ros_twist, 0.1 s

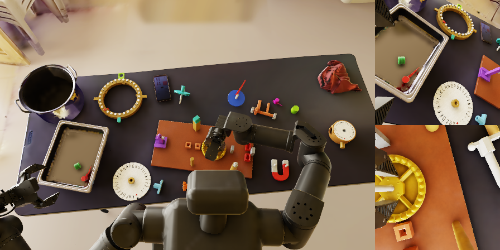R 389 -50 40, 0 0 -100, 38 93 0, 42. L 187 608 242, 53 -27 -81, -82 -42 -40, 108. Camera -47 52 1351, 39 2 -92, 1 -100 -2

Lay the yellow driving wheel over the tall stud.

right_twist: {linear: {x: -0.004, y: 0.000, z: -0.002}, angular: {x: 0.00, y: 0.00, z: 0.00}}
right_gripper: {position: 0.000}
left_twist: {linear: {x: 0.000, y: 0.000, z: 0.000}, angular: {x: 0.00, y: 0.00, z: 0.00}}
left_gripper: {position: 0.108}
